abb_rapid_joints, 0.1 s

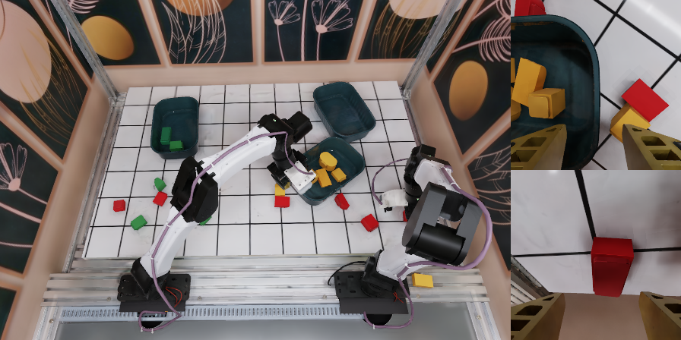R joints -23 89 50 -51 23 -107, 197 -468 52, -15 -36 -92, 98 -15 -10, 57. L joints -48 137 128 -72 17 95, 293 -102 98, -12 -30 -94, -58 80 -18, 42. Camera -162 -2 956, 50 2 -87, -1 -100 -2
T_ROB_R: MoveAbsJ [-23.4,88.8,50.1,-50.6,22.7,-106.8], vmax, fine, tool0;
T_ROB_R: g_MoveTo 56.6;
T_ROB_L: MoveAbsJ [-48.3,136.6,127.9,-72.5,17.3,94.9], vmax, fine, tool0;
T_ROB_L: g_MoveTo 41.6;

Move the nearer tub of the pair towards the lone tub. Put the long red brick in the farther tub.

T_ROB_R: MoveAbsJ [-25.0,88.9,44.2,-37.1,22.3,-107.9], vmax, fine, tool0;
T_ROB_R: g_MoveTo 57.0;
T_ROB_L: MoveAbsJ [-49.9,139.6,122.5,-64.0,16.3,93.2], vmax, fine, tool0;
T_ROB_L: g_MoveTo 41.1;
